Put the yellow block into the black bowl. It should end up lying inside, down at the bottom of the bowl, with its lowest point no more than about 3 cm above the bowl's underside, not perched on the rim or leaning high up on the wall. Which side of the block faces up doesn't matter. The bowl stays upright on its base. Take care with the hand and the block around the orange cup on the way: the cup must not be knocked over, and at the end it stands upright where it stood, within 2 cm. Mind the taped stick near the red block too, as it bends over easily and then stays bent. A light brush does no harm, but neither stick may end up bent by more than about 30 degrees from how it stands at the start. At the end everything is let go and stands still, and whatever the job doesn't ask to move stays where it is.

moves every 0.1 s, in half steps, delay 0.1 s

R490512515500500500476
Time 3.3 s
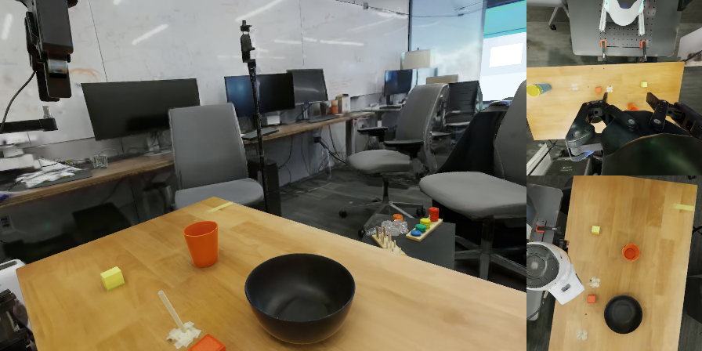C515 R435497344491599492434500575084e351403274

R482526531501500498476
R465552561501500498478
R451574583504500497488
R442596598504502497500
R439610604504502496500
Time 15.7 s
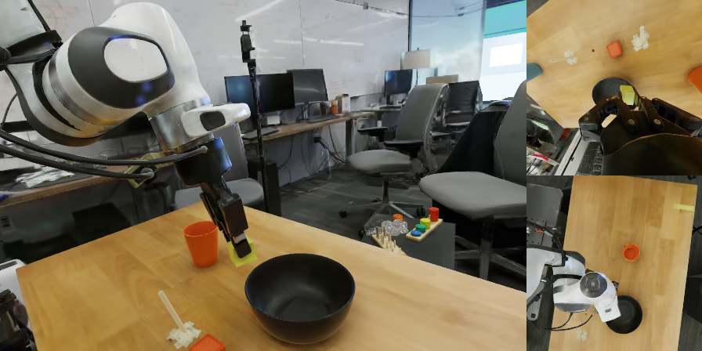C515 R488556350527596494458517589028e403412313

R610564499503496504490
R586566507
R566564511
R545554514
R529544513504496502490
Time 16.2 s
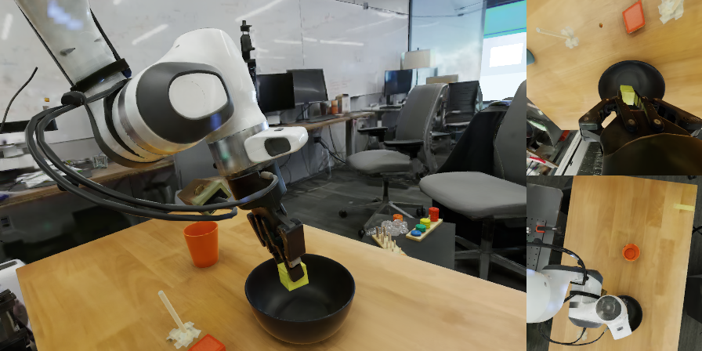C515 R506567348526596493457518589028e417423317

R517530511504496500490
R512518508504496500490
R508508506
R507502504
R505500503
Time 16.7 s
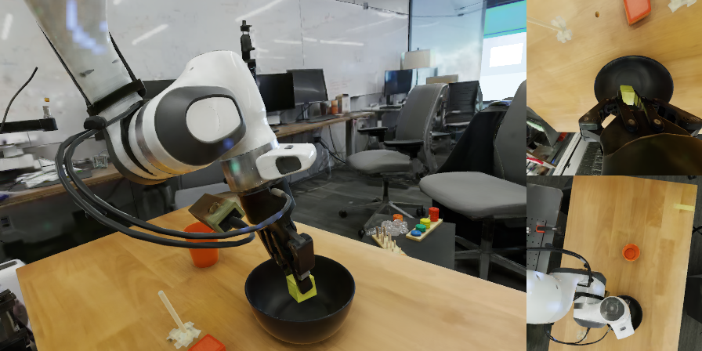C515 R508571349526596494457518588028e420427319

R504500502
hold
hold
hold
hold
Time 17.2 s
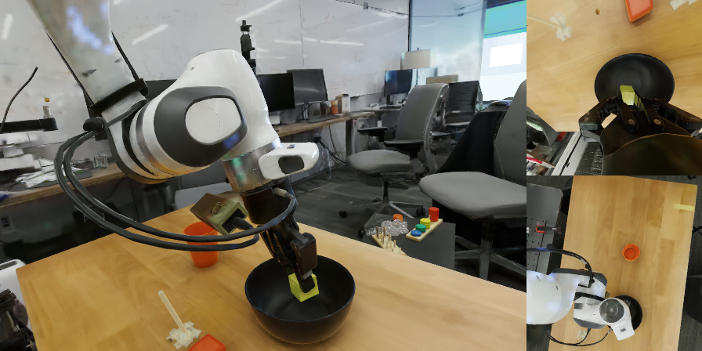C515 R508571349526596495456517588028e421427319

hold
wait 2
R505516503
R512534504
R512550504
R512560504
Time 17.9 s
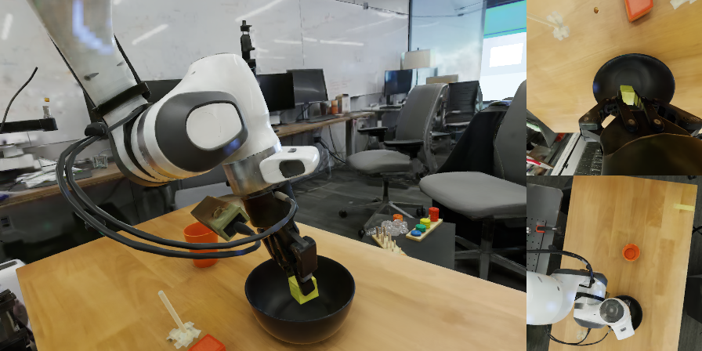C515 R508574349526597496455516588027e422429320

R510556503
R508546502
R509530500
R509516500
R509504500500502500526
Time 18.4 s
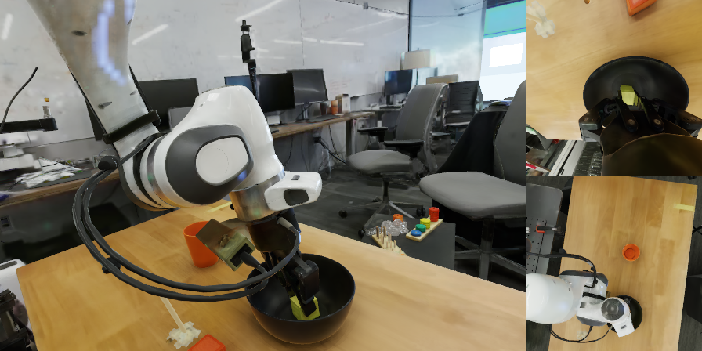C515 R509582350525597496454515588028e426434322

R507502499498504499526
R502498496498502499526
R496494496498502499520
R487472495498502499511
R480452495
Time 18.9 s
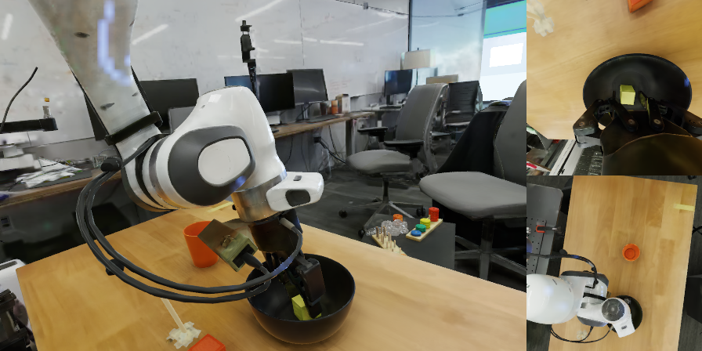C515 R509582350525597496455515588053e426434322

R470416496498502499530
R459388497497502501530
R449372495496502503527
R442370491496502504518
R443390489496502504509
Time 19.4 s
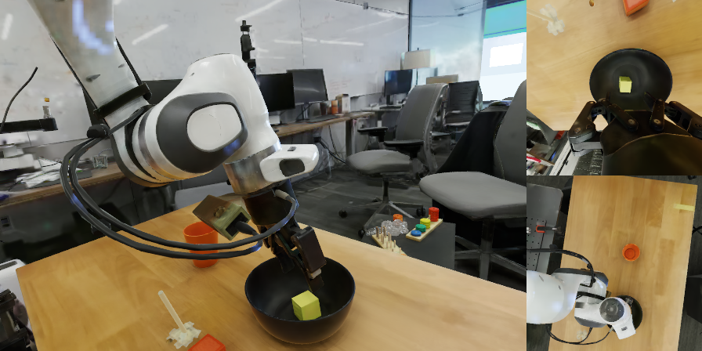C515 R508567352528596498455515588083e420426319

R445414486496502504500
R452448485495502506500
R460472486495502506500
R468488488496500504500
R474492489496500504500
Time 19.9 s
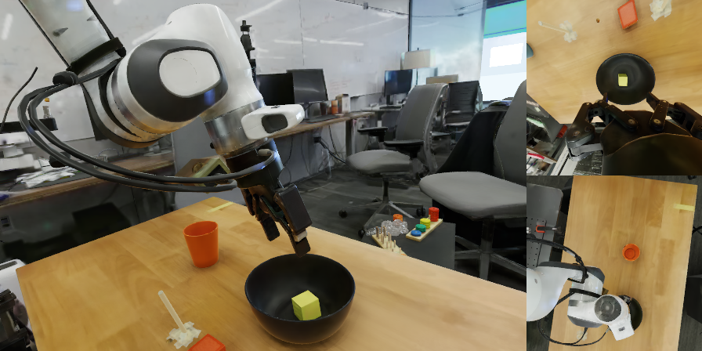C515 R505558352527596498456515588084e412418315

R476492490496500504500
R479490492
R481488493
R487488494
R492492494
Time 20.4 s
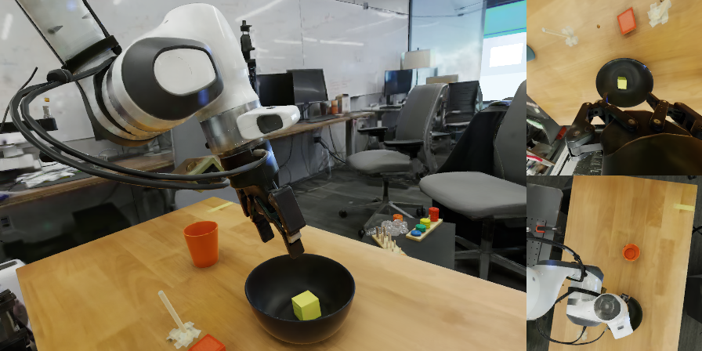C515 R502557351526597496455515588084e411418314

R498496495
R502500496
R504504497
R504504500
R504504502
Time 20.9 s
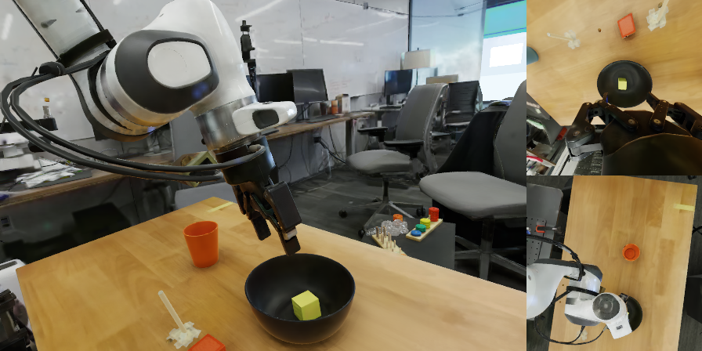C515 R501556350525597496455516588084e410416314

R504504502
R504504502
R504504502
R504504502
R504504502
R504504502
R504504502
R504502502
R504502502
R505500503
R505500503
R505500503
R504500502
hold
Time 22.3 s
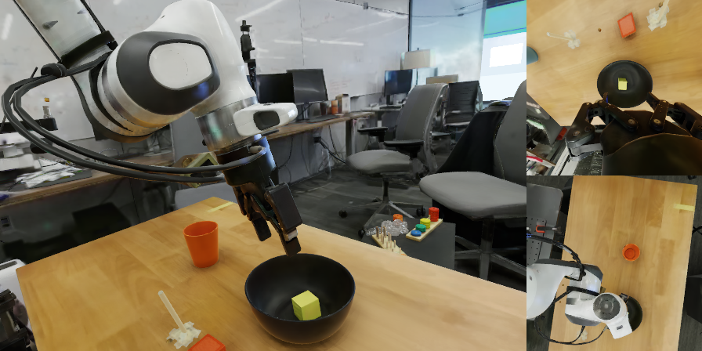C515 R501557350525597495455516588084e410417314

hold
hold
hold
hold
hold
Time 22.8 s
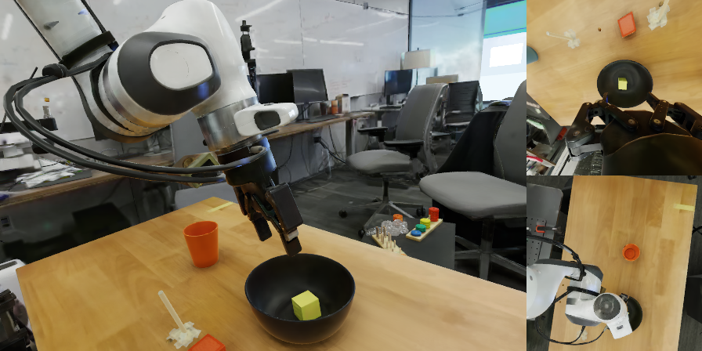C515 R501557350525597495455516588084e410417314

done
